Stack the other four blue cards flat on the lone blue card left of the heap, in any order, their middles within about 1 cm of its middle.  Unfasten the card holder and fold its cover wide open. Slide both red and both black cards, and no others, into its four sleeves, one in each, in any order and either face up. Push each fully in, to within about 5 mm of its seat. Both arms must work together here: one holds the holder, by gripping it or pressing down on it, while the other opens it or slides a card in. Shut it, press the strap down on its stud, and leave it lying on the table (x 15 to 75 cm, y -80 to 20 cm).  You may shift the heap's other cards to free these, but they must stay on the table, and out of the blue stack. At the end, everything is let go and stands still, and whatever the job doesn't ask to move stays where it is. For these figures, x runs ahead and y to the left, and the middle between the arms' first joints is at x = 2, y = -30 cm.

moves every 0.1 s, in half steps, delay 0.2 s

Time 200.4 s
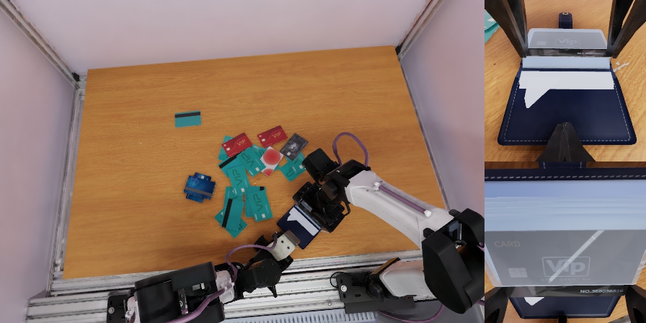C570 R549713282485597483570499428086 L534715269565543563570499429000

R483496488495502510494 L493524493497500506500
R472496476489502515495 L493524493497500506500
R468494473487502517500 L493524493497500506500
R468496471487502517500 L493524493497500506500
R472496474487502517500 L495522494497500506500
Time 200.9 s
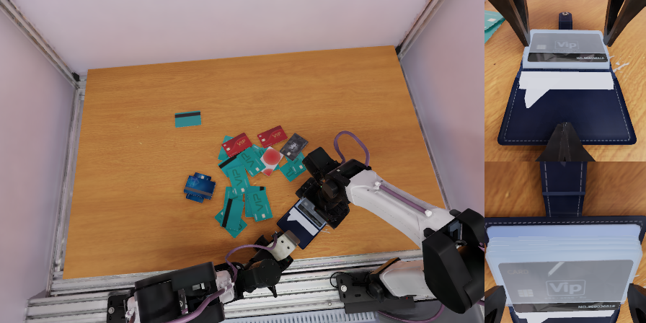C570 R553713286494599491570498428088 L534715269565543563570499429000

R474496476488502517500 L495522494497500506500
R478494478489500513500 L495522494497500506500
R484494481491500511500 L493524493497500506500
R491490485491500507500 L493524493497500506500
R495484488494500503500 L493524493497500506500
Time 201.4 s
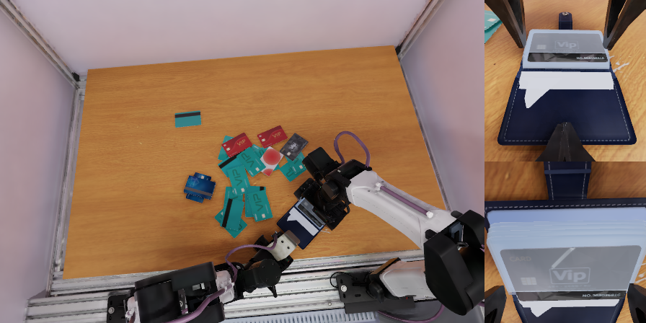C570 R550712284488599489569500427088 L534715269565543563570499429000

R497478488494500503500 L495522494497500506500
R497470492 L495522494497500506500
R494474496503456508500 L493524493497500506500
R494482497511412513500 L493524493497500506500
R496492496515372517500 L493524493497500506500
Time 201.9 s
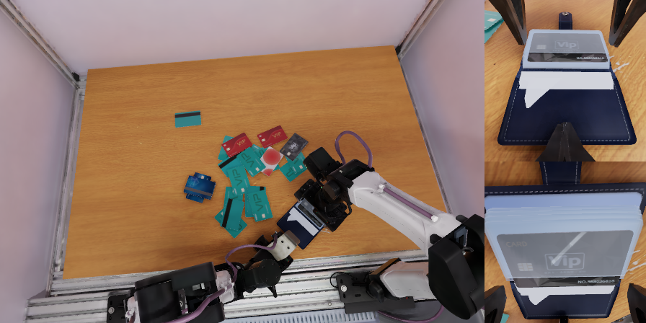C570 R550709283487598488570500428088 L534715269565543563570499429000

R496496496518348520500 L495522494497500506500
R496496496520336522500 L493524493497500506500
R494496497522332524500 L493524493497500506500
R494496499522330524500 L493524493497500506500
R494496499524328524500 L495522494497500506500
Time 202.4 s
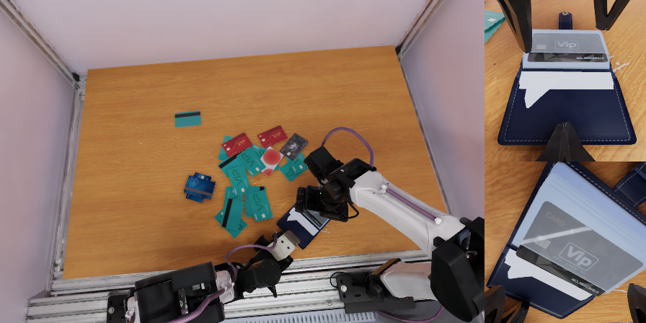C570 R550709283488598488599512498088 L534715269565543563570499429000

R498498504521372512500 L495522494497500506500
R501502508518416502500 L495522494497500506500
R505504512517454493500 L493524493497500506500
R511506517517474489500 L493524493497500506500
R512508519517484485500 L493524493497500506500
